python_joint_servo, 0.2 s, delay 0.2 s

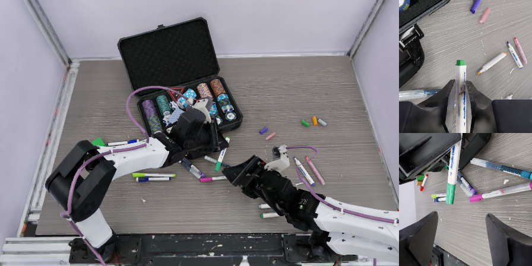R joints 57 55 13 14 23 74, 192 -67 104, 77 48 -42, -7 -59 -80, 61. L joints -44 98 54 9 6 -42, 300 -42 100, 51 -64 -58, -28 -76 59, 12. Camera -159 8 951, 50 2 -86, -1 -100 -3
right.servo_j([0.996, 0.954, 0.234, 0.242, 0.405, 1.288])
right.gripper.move(0.061)
left.servo_j([-0.767, 1.710, 0.948, 0.151, 0.100, -0.729])
left.gripper.move(0.012)

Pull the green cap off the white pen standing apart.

right.servo_j([1.219, 1.231, 0.253, 0.483, 0.809, 1.581])
right.gripper.move(0.064)
left.servo_j([-0.772, 1.737, 0.949, 0.193, 0.124, -0.730])
left.gripper.move(0.000)
